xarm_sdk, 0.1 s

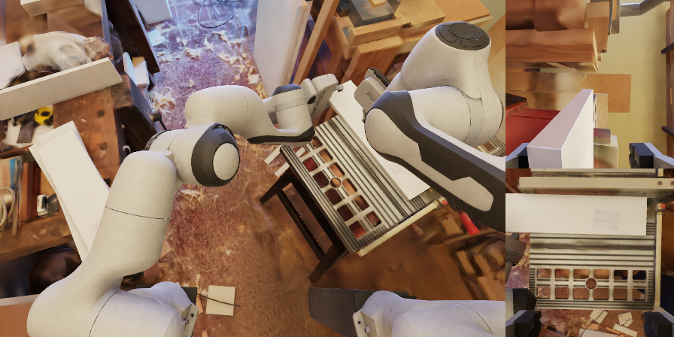R 400 -215 265, -1 -1 -100, -84 -55 1, 77. L 680 -195 20, 37 -92 -13, 6 -11 99, 63. Camera 72 62 852, 37 2 -93, 4 -100 0
right.set_servo_cartesian([400.2, -214.5, 265.5, 179.6, -0.1, -56.7])
right.set_gripper_position(837)
left.set_servo_cartesian([680.0, -195.2, 19.9, 97.3, 0.9, 22.3])
left.set_gripper_position(685)

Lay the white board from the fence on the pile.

right.set_servo_cartesian([400.3, -214.6, 265.5, 179.6, -0.1, -56.7])
right.set_gripper_position(849)
left.set_servo_cartesian([669.9, -184.7, 18.9, 96.6, 2.0, 16.3])
left.set_gripper_position(713)
